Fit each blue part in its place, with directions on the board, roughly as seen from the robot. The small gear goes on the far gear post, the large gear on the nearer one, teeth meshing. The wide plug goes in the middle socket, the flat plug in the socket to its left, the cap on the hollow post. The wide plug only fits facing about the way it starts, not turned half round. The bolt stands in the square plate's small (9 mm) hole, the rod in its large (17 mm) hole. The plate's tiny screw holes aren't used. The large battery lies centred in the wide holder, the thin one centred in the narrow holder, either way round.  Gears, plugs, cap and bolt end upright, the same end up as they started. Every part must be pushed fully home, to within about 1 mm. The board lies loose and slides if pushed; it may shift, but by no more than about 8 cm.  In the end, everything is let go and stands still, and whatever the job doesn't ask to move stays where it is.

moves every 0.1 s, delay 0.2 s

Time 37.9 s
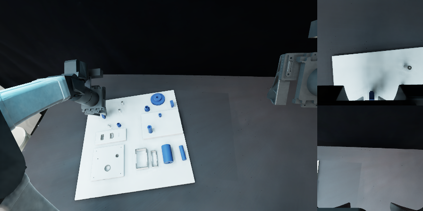C555 R570584309508567573599499490073 L431635334499592540600500503026

hold
hold
L501500500500501500474
L501500500500501500474
L501500500500501500488
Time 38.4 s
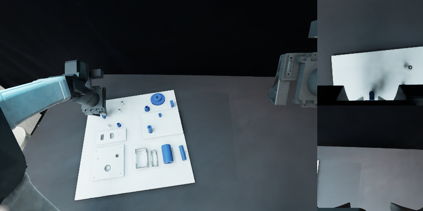C555 R570584309508567573599499490073 L431635334499592540600500502012

L501500500500500500493
L501500500500500500493
L501500500500500500493
L500496501501500500493
L499491502503499500493
L499486503504499500493
L499480504506499500493
L499472502506499500493
L499463499505499500493
L501455492505499500493
L502450485504499500493
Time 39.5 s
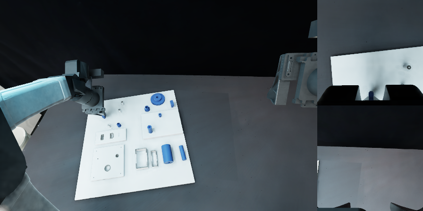C555 R570584309508567573599499490073 L431634334499591541600500502007

L502455476502496498493
L502462468500493496493
L504477460497492494493
L505489452494491493493
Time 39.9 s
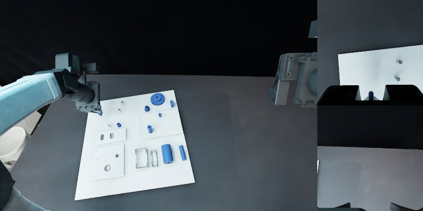C555 R570584309508567573599499490073 L431623331499589545600500502007

L505500453493491494493
L504503459495492495493
L502499472498493496493
L500499481500495497493
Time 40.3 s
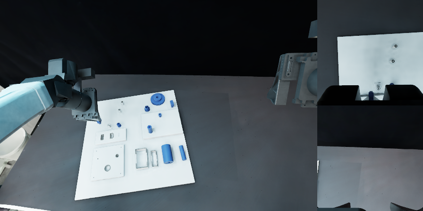C555 R570584309508567573599499490073 L434625318501592539600495507007

L500499488502496498493
L499500490503496499493
L498498494504496499493
L497495500506496499493
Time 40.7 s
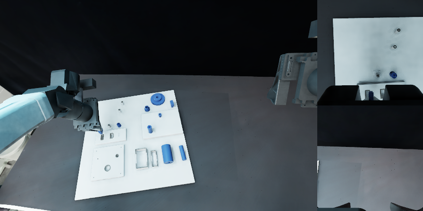C555 R570584309508567573599499490073 L435629311503594535599494509007

L496493503507496500493
L495494504506496500493
L495493504506496499493
L494493504506496499493
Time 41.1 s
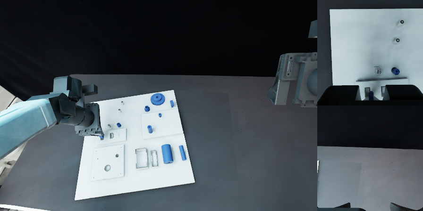C555 R570584309508567573599499490073 L435632310503594535599494509007

L493495503505496499493
L494493503504496500493
L495491504504497500493
L495491503504497500493
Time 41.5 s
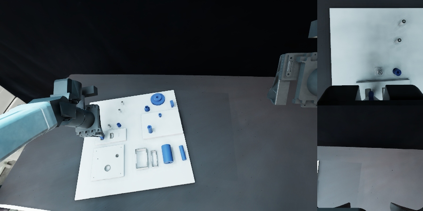C555 R570584309508567573599499490073 L435633310503593536599493509007

L495491503504497500493
L495491503504497500493
L495491502504497500493
L496491502503497500493
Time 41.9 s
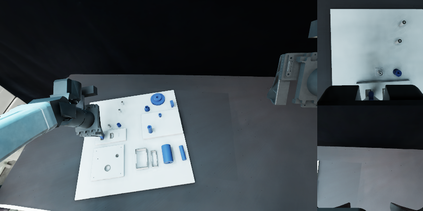C555 R570584309508567573599499490073 L434633310503593536599493509007

L497492501503498500493
L499496501
hold
hold
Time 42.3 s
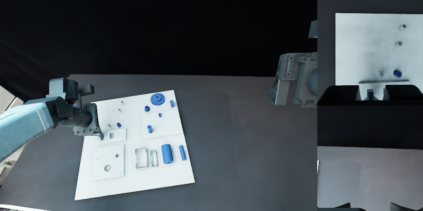C555 R570584309508567573599499490073 L433630311502592540599493511007

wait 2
L499502499499501501493
L499504499499503501493
L499506499498503501493
L499508498497503501493
L499509498496503501493
L499511497496503501493
L500513497495503501493
L500515496494502500493
L500516496494502500493
L500516496494502500493
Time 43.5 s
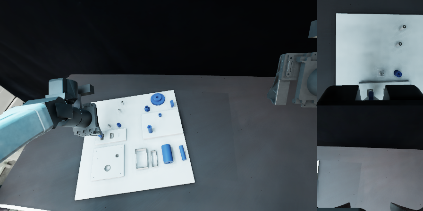C555 R570584309508567573599499490073 L433631311502592539599493511007

L500514496495502500493
L500513496495502500493
L500512497495502500493
L500511497496502501493
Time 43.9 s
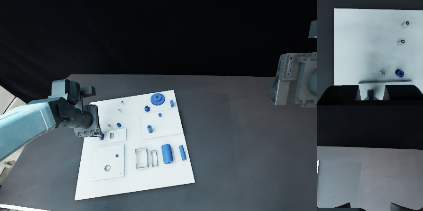C555 R570584309508567573599499490073 L433633310502593536599493511007

L498511498497502502493
L496511498499501503493
L495512498500501504493
L494512499501500505493
L495512499501499506493
L495512500502499507493
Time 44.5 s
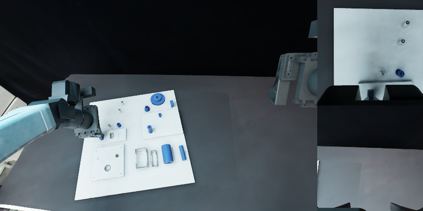C555 R570584309508567573599499490073 L433633310502592538599493511007

L497513500501499507493
L499513501499499507493
L499513501498499506493
L498513501498499505493
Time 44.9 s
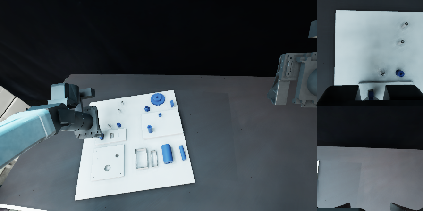C555 R570584309508567573599499490073 L433633310500591541599495512007

L498513500498499504493
L499513500498500504493
L499514500498500504493
L499514500498500504493
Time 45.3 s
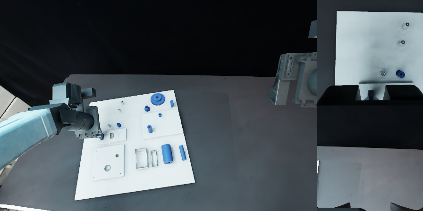C555 R570584309508567573599499490073 L433633310499591541599496512007

L499514500498500504493
L499513500498500504493
L499513500498500504493
L499513500498500504493
L498514500498500504493
L499513500498500503493
L499513500498500503493
L499504501500500502493
L500495502502500500493
L500492503503500500493
L500489503504500501493
L501485503504500500493
L502483502502500499493
L501487501500500498493
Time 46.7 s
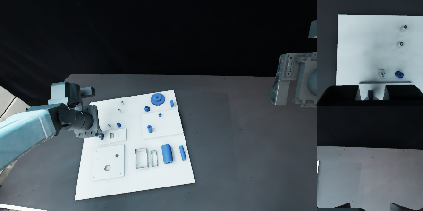C555 R570584309508567573599499490073 L433631311498590544599496512007

L500490501499501497493
L500493502499501497493
L499495503
L501495503
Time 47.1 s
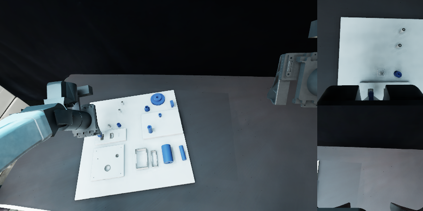C555 R570584309508567573599499490073 L433630310499589545599494513007

L501495503
L502495503
L501495503
L501495503
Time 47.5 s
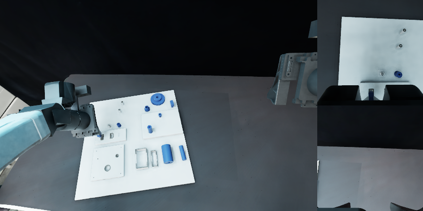C555 R570584309508567573599499490073 L433629311500589545599493514007

L501495503
L501495503
L501497502
hold
L500503498
L500503498
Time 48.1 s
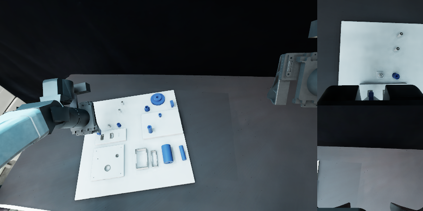C555 R570584309508567573599499490073 L433628312501589546599493513007

L500503499
L500502500
L500502500
hold
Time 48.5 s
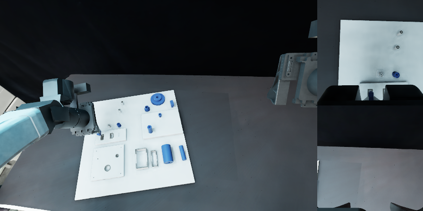C555 R570584309508567573599499490073 L433628311501589545599493512007

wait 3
L500502500499500500493
L500504499
L500506499498500500493
L500506499
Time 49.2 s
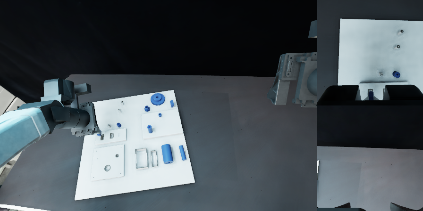C555 R570584309508567573599499490073 L433629311501590544599493512007

L500507498497500500493
L500507499
L500507498498500500493
L500506499498500500493
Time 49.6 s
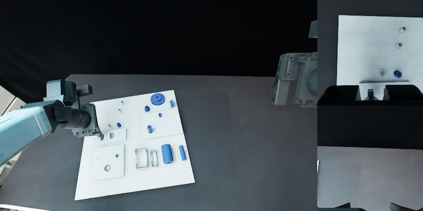C555 R570584309508567574599499490073 L433631310501591541599493512007

L500506499
L500507498498500500493
L500506498498500500493
L500507498497500500493
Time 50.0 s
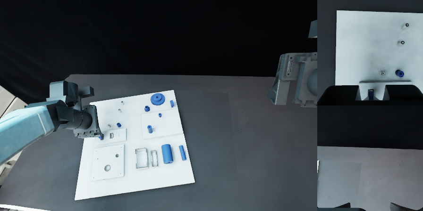C555 R570584309508567574599499490073 L433633310502592539599493512007

L500507498
L500508497497500500493
L500509497
L500510496497500500493
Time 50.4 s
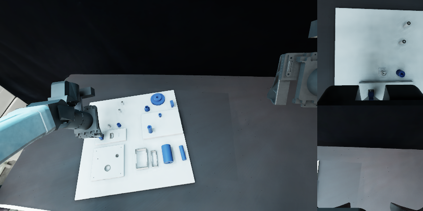C555 R570584309508567574599499490073 L433633310502593538599493513007

L500510496
L501510496
L499507496499500501493
L497505497501500503493
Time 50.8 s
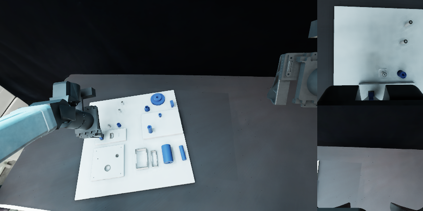C555 R570584309508567574599499490073 L433635310502593537599493513007

L496506497502500504493
L495506498504500506493
L495506498505500507493
L495504499506500508493
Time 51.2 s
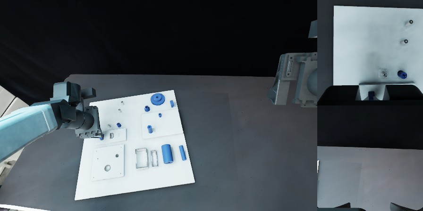C555 R570584309508567574599499490073 L433635310502593537599493512007

L497505500505500508493
L500505500504499507493
L499505500503499506493
L499505499503499505493
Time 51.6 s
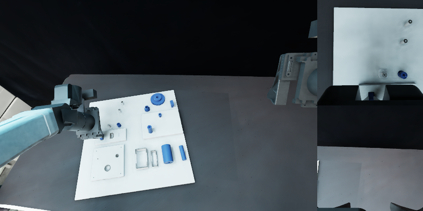C555 R570584309508567574599499490073 L433636310499592539599496511007

L499505499503499503493
L499505500503499503493
L499505500503499503493
L499505500503499503493
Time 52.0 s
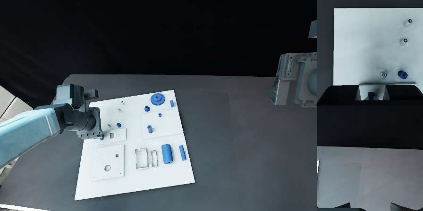C555 R570584309508567574599499490073 L433636310498592539599497511007

L499505500502499503493
L499505500502499502493
L499505500
L499505500
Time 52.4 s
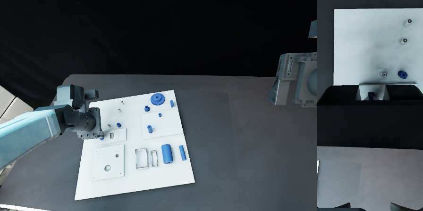C555 R570584309508567574599499490073 L433636310497591540599498511007

L499505500
L499505500
L499505500
L500498500501499501522
L500492500500500500522
L501484500500500500521
L502475500
L505467504
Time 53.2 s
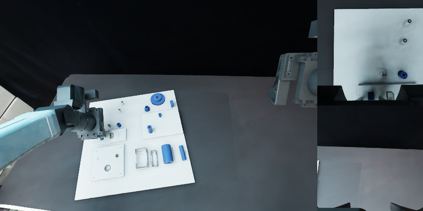C555 R570584309508567574599499490073 L433635310497592540599498511030

L509461506
L514464507502504501500
L518470506501508501500
L521481507500512501500
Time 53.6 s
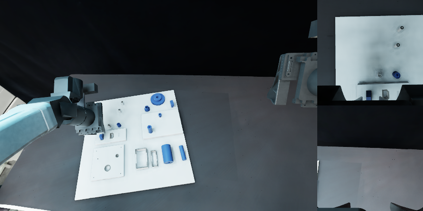C555 R570584309508567574599499490073 L436628313499591541600498508030

L523488508499515502500
L523499509499514502500
L521507508498511502500
L516511506497508501500
